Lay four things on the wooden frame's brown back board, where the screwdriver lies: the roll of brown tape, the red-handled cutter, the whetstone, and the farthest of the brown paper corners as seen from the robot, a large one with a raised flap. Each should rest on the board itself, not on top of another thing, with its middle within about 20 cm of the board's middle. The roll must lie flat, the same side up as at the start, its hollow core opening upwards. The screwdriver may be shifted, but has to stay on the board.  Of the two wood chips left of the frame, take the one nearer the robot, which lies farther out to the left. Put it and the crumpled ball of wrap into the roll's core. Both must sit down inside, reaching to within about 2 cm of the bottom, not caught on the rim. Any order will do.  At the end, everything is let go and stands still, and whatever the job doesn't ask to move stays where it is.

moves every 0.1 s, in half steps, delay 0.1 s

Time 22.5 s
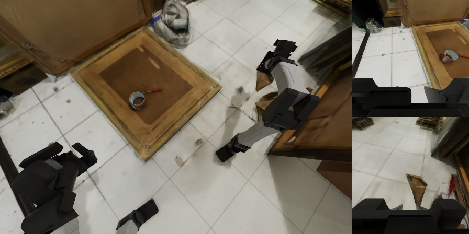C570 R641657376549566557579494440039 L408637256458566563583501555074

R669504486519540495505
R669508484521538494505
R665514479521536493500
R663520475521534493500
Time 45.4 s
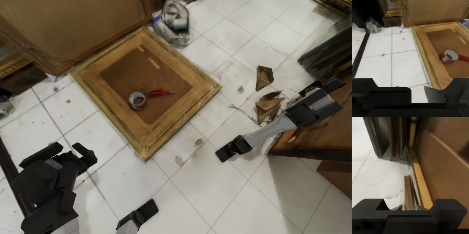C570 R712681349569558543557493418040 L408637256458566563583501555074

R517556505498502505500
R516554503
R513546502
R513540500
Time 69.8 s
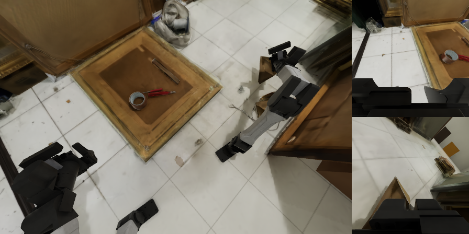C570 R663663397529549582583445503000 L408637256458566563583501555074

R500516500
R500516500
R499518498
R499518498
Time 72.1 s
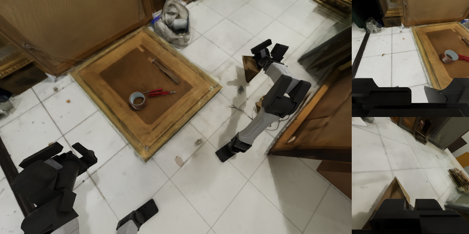C570 R630662405504552585580447528000 L408637256458566563583501555074

R326448505505448496500
R327466497501448497500
R326472490502448499500
R326474484504448499500
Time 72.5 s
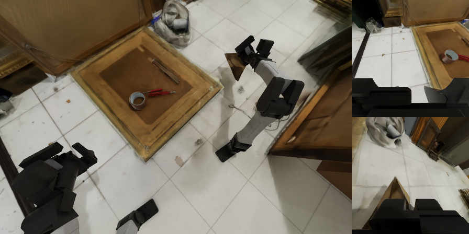C570 R602660408481552584570447548000 L408637256458566563583501555074

R327474481506448498500
R327472481508448497500
R327472481508448499500
R329472481508448499500
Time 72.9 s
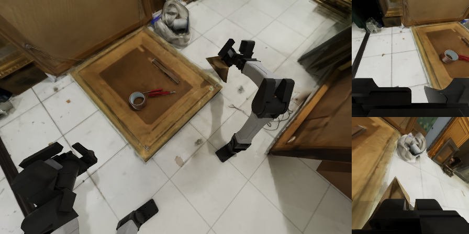C570 R573662406460552575555448565000 L408637256458566563583501555074

R332478482506450500500
R333482484506450500500
R330486489506452500500
R331494486504454499500
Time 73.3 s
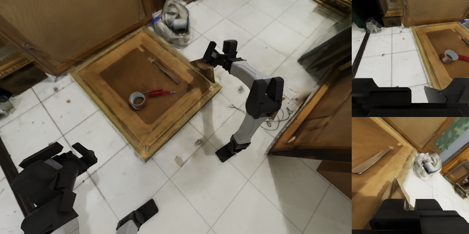C570 R549661404443550565539447575000 L408637256458566563583501555074

R333498484502454499500
R334496481502456499500
R337494478502458499500
R338492475502462499500
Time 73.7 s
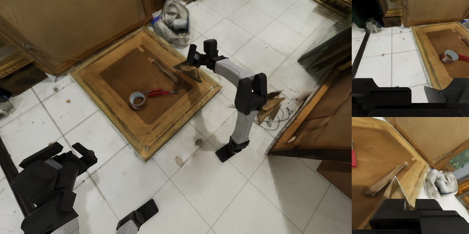C570 R517663401428550548519447582000 L408637256458566563583501555074

R337492472502462499500
R338494469502464499500
R341496466499466498500
R356498467499468498500
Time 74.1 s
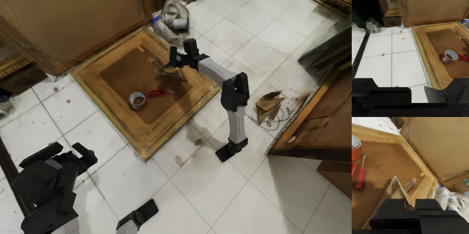C570 R492662398421549536505445584000 L408637256458566563583501555074

R370500468499472496500
R404522475497478497500
R431544485496484495500
R467562491494490494500
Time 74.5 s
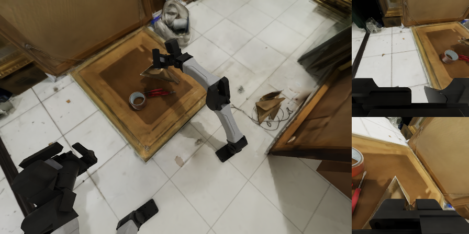C570 R467664394415547525493444583000 L408637256458566563583501555074

R484566497496494495500
R501550502499496496500
R501528504
R498514507505496502500
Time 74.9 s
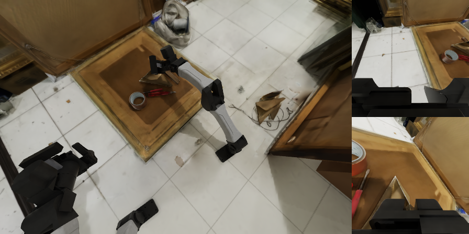C570 R466674393417551521490448585000 L408637256458566563583501555074

R498510507505496502500
R498506507505496502500
R500506506
R501506504503498501540
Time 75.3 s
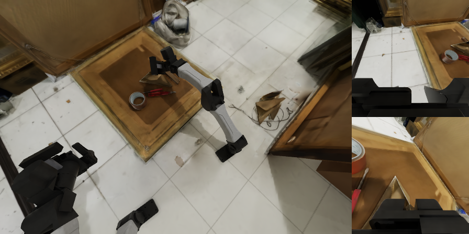C570 R465675393416550522490447584000 L408637256458566563583501555074

R501506504503498501540
R503506503503498501540
R501500504503498501525
R501498504503498501507
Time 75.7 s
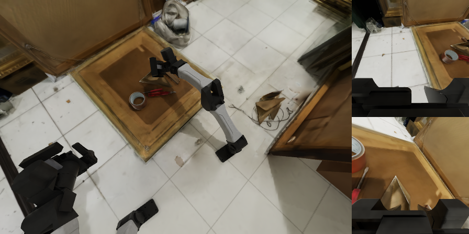C570 R465676393416550521490447584048 L408637256458566563583501555074

R501492504
R501494504
R503494503
R503496501
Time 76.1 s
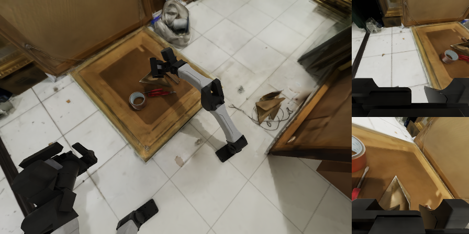C570 R465676394416550521489446584054 L408637256458566563583501555074

R501496502
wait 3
R507482495 L485508501
R514468491 L469514503503502501500
R527444482 L434532507505506502500
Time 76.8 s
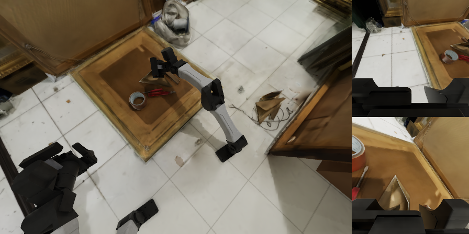C570 R465677394416550521489446584054 L407637256458565563583501556074

R537412474 L407550512505510502500
R548374463505500502500 L379568518508516504493
R553348453509500507500 L363572528510522505493
R559356434506502506500 L352570532514526510495
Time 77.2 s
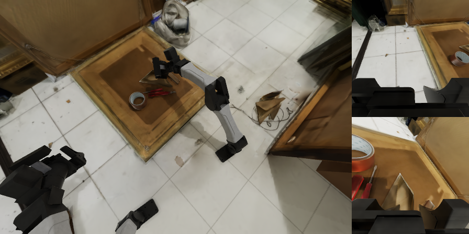C570 R472673389417553520488449585054 L391646254458566563583499556067

R558378420504504505500 L348564538517528513500
R554414396498512505500 L345554541521530516495
R553442375491522503500 L337538544524528519500
R550464356484534504500 L333530543525528521495
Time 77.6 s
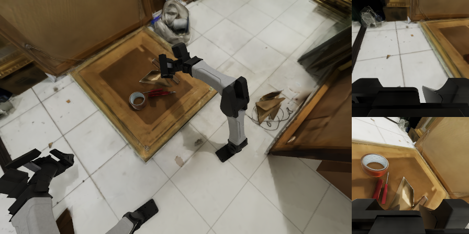C570 R483658376418553521490450586054 L367663256465565567586495550062

R539464343482540504500 L334532541523526522500
R537462342483546506500 L345536535520526520500
R541462349482552509500 L358542530519524517500
R550470355479556507500 L380540526515522512500
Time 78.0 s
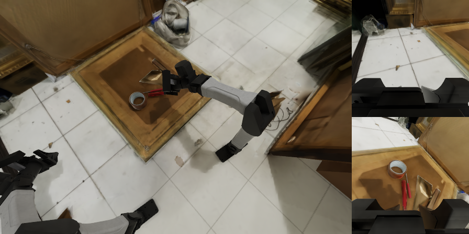C570 R491656344424558527503461592054 L338673260467555577591496541057

R554480355477558506500 L396536523512520510500
R558494354476558504500 L421528518511516507495
R565508351473560501500 L443528512508514504495
R571524349470560498500 L467526508504512499500
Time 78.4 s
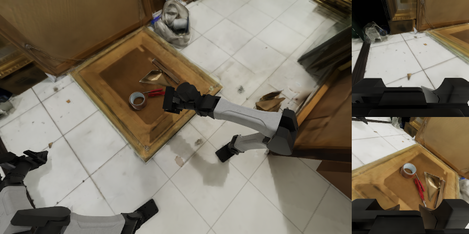C570 R496654317428559536521470593054 L321678263469549582593500536049

R576532351470562498500 L480526503503510497500
R579540355471564496500 L496524501500506494500
R585546357471566496500 L504522499500504494500
R584552361473566495500 L504520499500504494500
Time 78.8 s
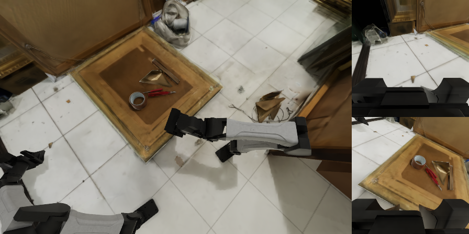C570 R502658292435565539536481591054 L318679263471548583594500533053

R586556367475568496500 L502518499
R582558379478566497500 L502518499
R573560389480564499500 L502518499
R559546409484558502500 L501518497
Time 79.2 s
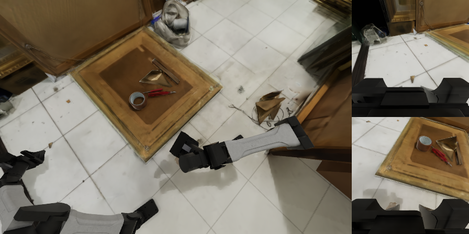C570 R513669263450575543556489582054 L318680263472548583595499532053

R543530419486554507500 L501512497
R528516437487546511500 L499504498
R522512448490540512500 L500496500
R516504467493530511500 L498492501
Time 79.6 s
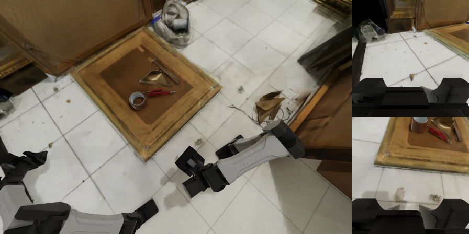C570 R519674251458578547569493573054 L319682263474549583595497532053

R509498478497524510500 L499494503
R501492491499516509500 L499494503
R497490497499512509500 L498494501
R496488501501508508500 L498494501
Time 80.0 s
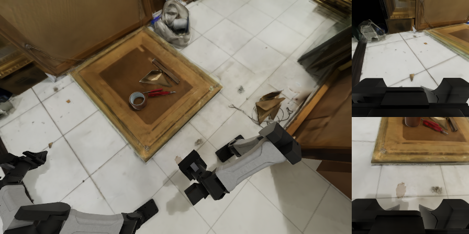C570 R521676247462579549576496565054 L319682263474549583595497532053

R496488501502504506500 L498494501
R496488501502504506500 L498494501
R494488502502502506500 L498494501
R494488500 L498496501
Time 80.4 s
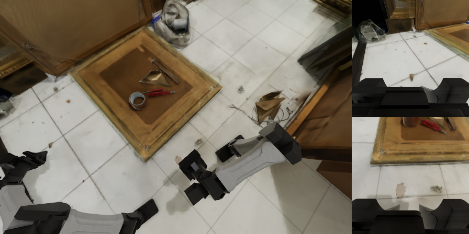C570 R521676247462578549577497564054 L319682263474549583595497532053

R496492499 L498496501
R498494501 L498496501
L498496501
L498496501
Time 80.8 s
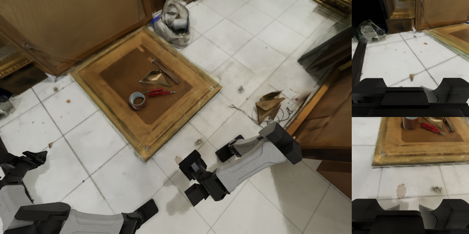C570 R520675247461577550577498564054 L319682263474549583595497532053

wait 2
L497498510
L494500519
L489508536
L489528546497500497500
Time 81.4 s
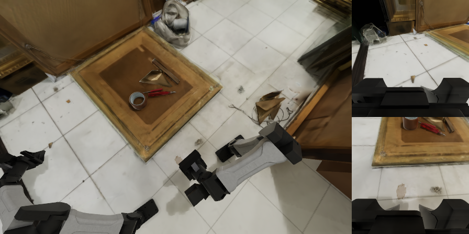C570 R520675247461577550577498564054 L317679264472547584595500532053

L498556554492500490500
L507574555488500485500
L515584541487498481500
L514582527488498483500
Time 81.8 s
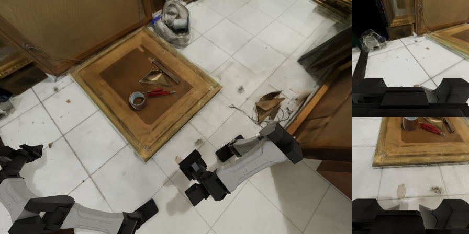C570 R520675247460577550577498564054 L313679272472545585595504530053

L512566509489496483500
L510558503493496486500
L509554501493496488500
L511548500494496489500
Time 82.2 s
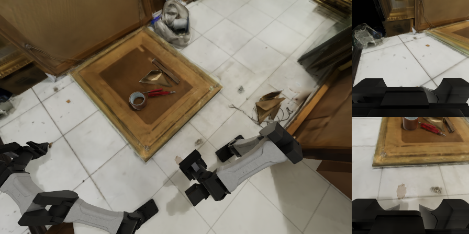C570 R520675247460577550577498564054 L313685275474548584596502529053

L511550500494496489500
L511552500494496489500
L511554502494496489500
L511556502494496489500
L511560502494496489500
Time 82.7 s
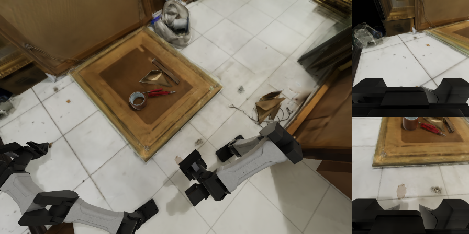C570 R520675247460577550577498564054 L313685275473548584596502529053

L513566502494496489500
L513568502494496489500
L513568502494498489500
L511556502495498491500
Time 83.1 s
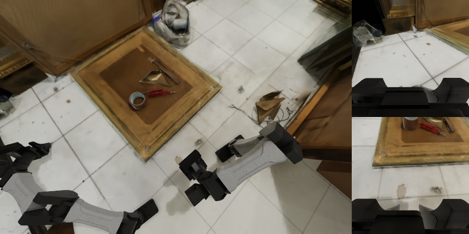C570 R520675247460577550577498564054 L313689275473549583595501530053

L510548503495498491500
L512544504495498491500
L511542502495498491500
L510540503495498493500
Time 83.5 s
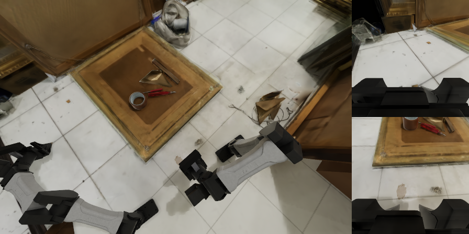C570 R520675247460577550577498564054 L313690275474549583595501530053

L510538503495498493500
L510536503495498493500
L510530503497498492500
L507520502
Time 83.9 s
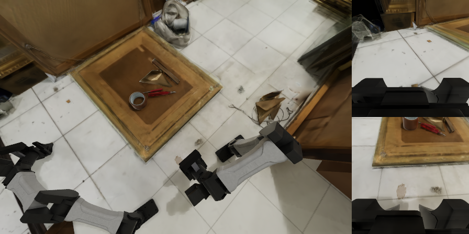C570 R520675247460577550577498564054 L314693275474550582595500530053

L506512500
L506512500
L506512500
L506512500
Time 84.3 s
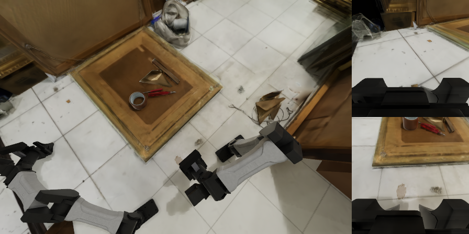C570 R520675247460577550577498564054 L313693275473550583595499531052

L510510498497500497495
L512506498497500497495
L515508499497500497492
L517508500497502492492
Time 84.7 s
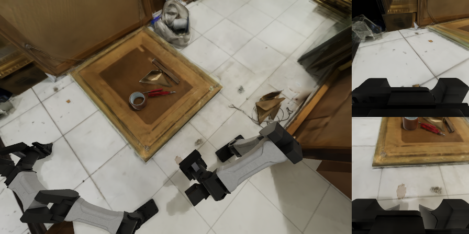C570 R520675247460577550577498564054 L313693275472549583595501532045

L517508500495502493495
L517508500495502493492
L517508500495502493495
L517508500495502493492
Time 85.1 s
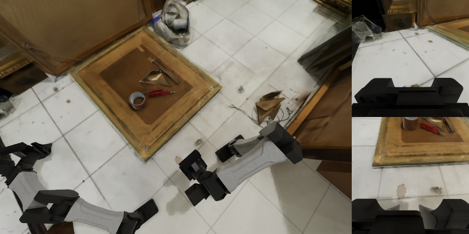C570 R520675247460577550577498564054 L313693275472549583595501532024

L516508498495502493492
L510508498496500495492
L515508499497502492493
L512508498497500492492
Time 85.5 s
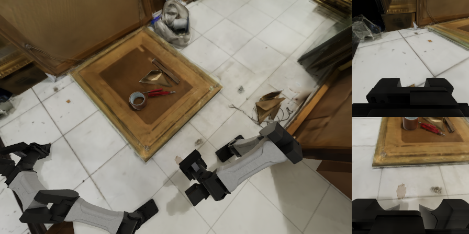C570 R520675247460577550577498564054 L313693275472549583595501531017

L512508498497500492493
L512508498497500492493
L512496498497500492495
L512482498497500492495
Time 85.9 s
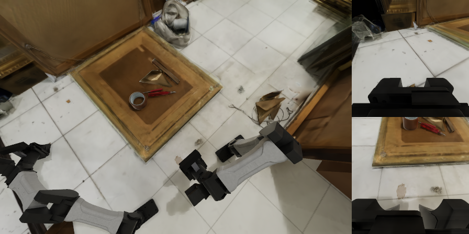C570 R520675247460577550577498564054 L313693275472549582595501532015

L516456496497502492506
L516430496
L514406491
L506382487505500507500
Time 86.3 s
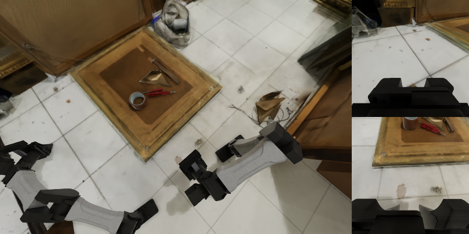C570 R520675247460577550577498564054 L318693275478556580595494531016

L499368485509500512500
L495354485511498517500
L486358490513498523500
L482376492513500523500
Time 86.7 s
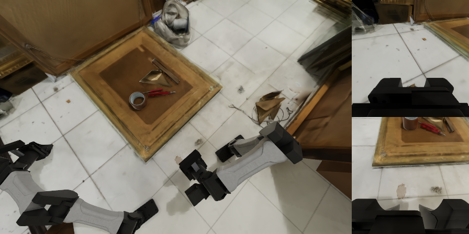C570 R520675247460577550577498564054 L322686273480558579595491531016

L475398494512500521500
L473416495511500519500
L473420495511498519500
L470418498512498521500
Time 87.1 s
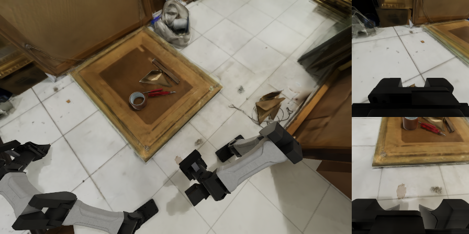C570 R520675247460577550577498564054 L323683273480558579595491531016

L468416499512498521500
L468418499512500521500
L470418498512500521500
L474424503511500519500
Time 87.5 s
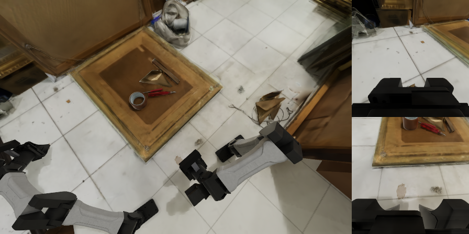C570 R520675247460577550577498564054 L322680273478556580595493531016

L482444502510500516500
L485468501506500511500
L495498498
L503524497
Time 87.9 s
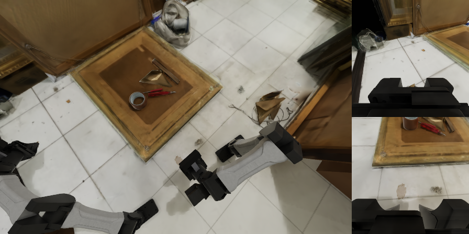C570 R520675247460577550577498564054 L319670274473550582595501531016

L508532497497500492500
L508532499497500492500
L506528498497500492500
L504520499498500494500
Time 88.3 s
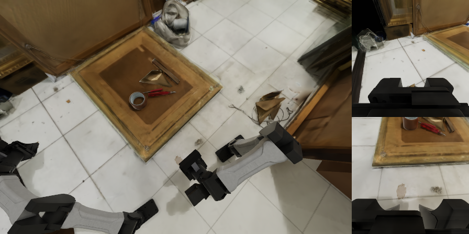C570 R520675247460577550577498564054 L319671274474550582595500531016

L502516499
L502516499
L502516499
L502514499
L502514499
L502514499
L502508499
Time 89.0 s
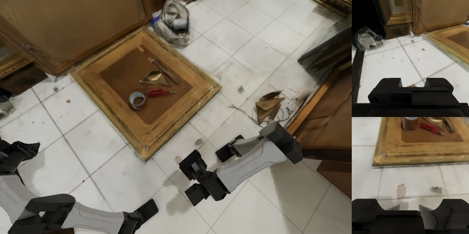C570 R520675247460577550577498564054 L319672273474551582595499530016

hold
L498494501
L498494501
L513492506
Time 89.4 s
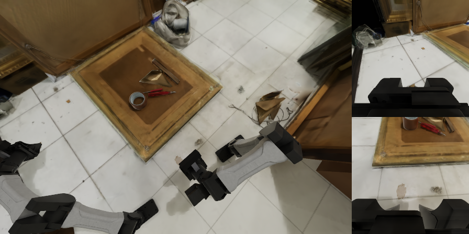C570 R520675247460577550577498564054 L320673273475551582595498530016

L528492513498502501500
L561486527
L582458539498504505500
L612420562498506513500
